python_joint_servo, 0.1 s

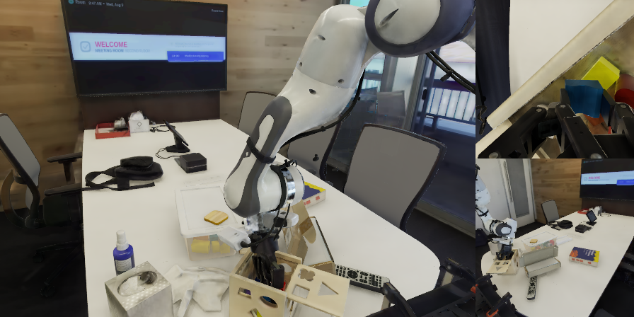R joints 39 43 -8 -119 28 138 100, 376 267 78, -41 3 -91, 91 -7 -41, 35. Camera -110 582 643, 86 -38 -34, -40 -91 2
arm.servo_j([0.683, 0.752, -0.138, -2.077, 0.490, 2.402, 1.752])
arm.gripper.move(0.035)

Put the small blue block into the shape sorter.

arm.servo_j([0.661, 0.747, -0.117, -2.093, 0.498, 2.433, 1.723])
arm.gripper.move(0.001)
